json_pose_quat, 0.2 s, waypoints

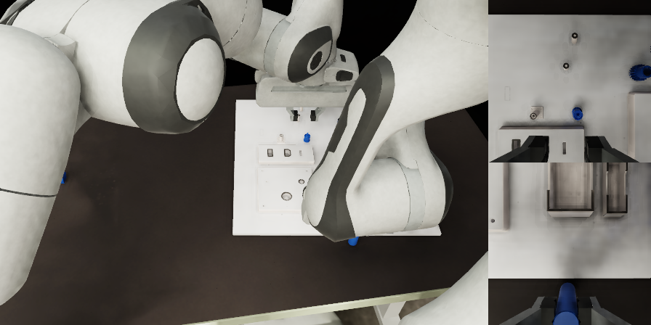R 334 -239 41, 0 0 -100, -11 -99 0, 15. L 592 -191 86, 1 -1 -100, -11 -99 1, 28. Camera -107 5 716, 68 -7 -73, -10 -99 0
{"right": {"position": [0.334, -0.239, 0.041], "rotation": [0.000, 0.999, -0.054, 0.000], "gripper": 0.015}, "left": {"position": [0.592, -0.191, 0.086], "rotation": [0.003, 0.998, -0.057, 0.005], "gripper": 0.028}}

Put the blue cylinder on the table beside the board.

{"right": {"gripper": 0.000}, "left": {"position": [0.596, -0.204, 0.070], "rotation": [0.005, 0.998, -0.056, 0.004], "gripper": 0.029}}
